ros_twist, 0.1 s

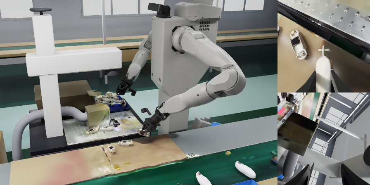R 341 -172 172, 59 80 -5, -32 30 90, 45. L 313 228 49, 50 -40 -77, -81 -52 -26, 20. Camera 898 1690 870, -33 -88 -34, -94 35 0

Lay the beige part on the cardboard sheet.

right_twist: {linear: {x: 0.000, y: 0.000, z: 0.000}, angular: {x: 0.00, y: 0.00, z: 0.00}}
right_gripper: {position: 0.046}
left_twist: {linear: {x: -0.010, y: 0.011, z: -0.029}, angular: {x: 0.02, y: 0.02, z: 0.03}}
left_gripper: {position: 0.016}
